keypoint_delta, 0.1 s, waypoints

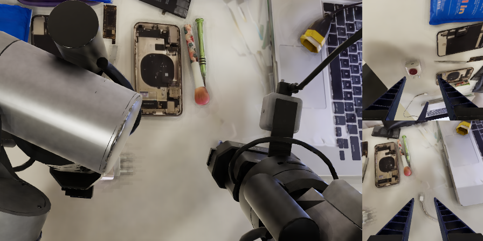R 262 652 136, 5 83 55, 99 1 -11, 45. L 56 635 129, 16 98 10, 6 -11 99, 74. Camera 708, 26 94 24, 96 -26 0

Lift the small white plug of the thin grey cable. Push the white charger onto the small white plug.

R499505500510505489481505495 L502509495500500494501498507
